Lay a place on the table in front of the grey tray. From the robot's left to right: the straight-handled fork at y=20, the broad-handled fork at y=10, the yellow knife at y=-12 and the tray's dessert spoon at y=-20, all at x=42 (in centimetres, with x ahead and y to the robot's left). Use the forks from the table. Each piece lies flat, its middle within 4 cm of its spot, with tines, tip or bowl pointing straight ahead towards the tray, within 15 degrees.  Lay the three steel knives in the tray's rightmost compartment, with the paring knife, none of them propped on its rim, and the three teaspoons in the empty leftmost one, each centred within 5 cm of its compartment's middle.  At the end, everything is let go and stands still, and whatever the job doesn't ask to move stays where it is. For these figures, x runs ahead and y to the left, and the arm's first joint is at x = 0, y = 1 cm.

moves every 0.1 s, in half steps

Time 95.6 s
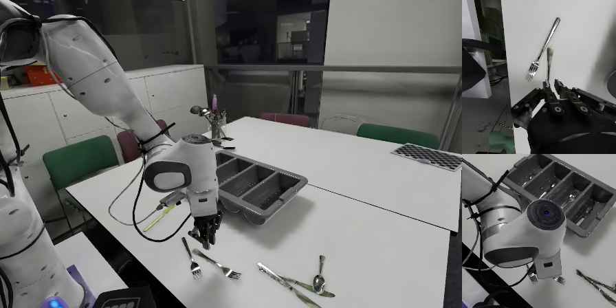C525 R477642384499600501561500579020e403491365

R524506478499512496500
R523504482499512496500
R523504487499510497500
R522504490499506497500
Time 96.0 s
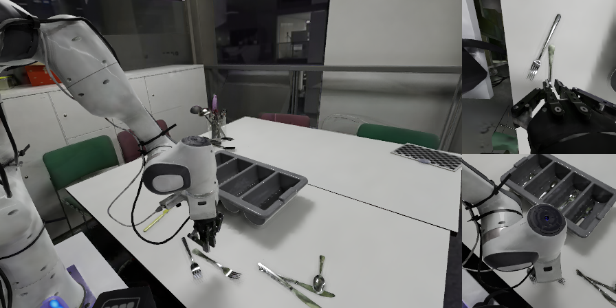C525 R478642382499600501564500577020e403491365

R523502495499506497500
R523502495499504497500
R522502497499504497500
R522502497
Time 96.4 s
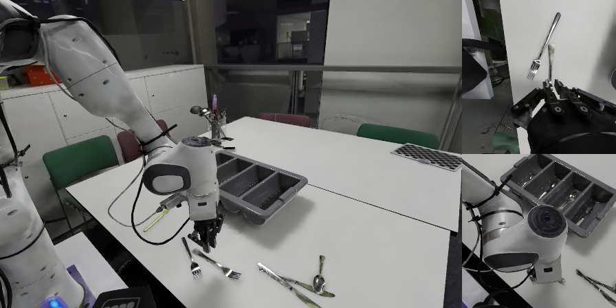C525 R478642382500600501564499577020e403491365

R520502498
R515502501
R508502501
hold
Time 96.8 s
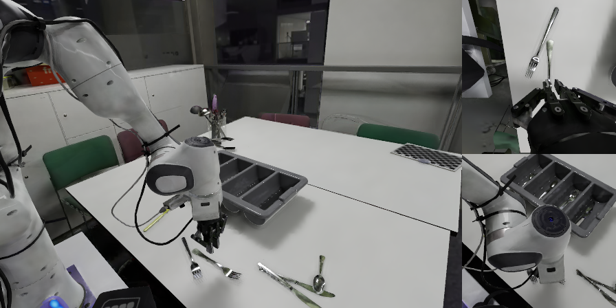C525 R480643382500600501565499576020e404492366

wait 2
R497498501
R497498501
R497498501
R497498501
R497498501
R497498501
R497498501
R495518509500498500515
